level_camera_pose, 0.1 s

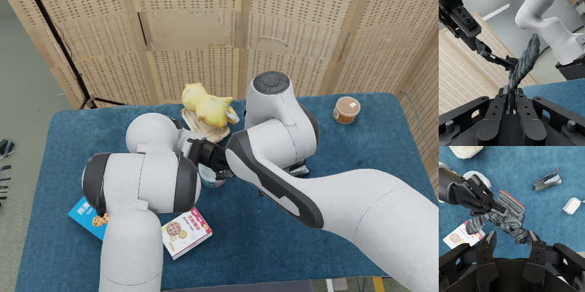R 90 870 443, 1 100 0, 100 -1 -6, 47. L 60 982 469, 87 -6 -49, -33 67 -67, 7. Camera 1181, -1 87 49, 100 2 0
R523717361501600500600499494047 L515745367587494451467567433007

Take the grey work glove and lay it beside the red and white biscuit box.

R522717361500600501600500495047 L515744367587494451467566433000
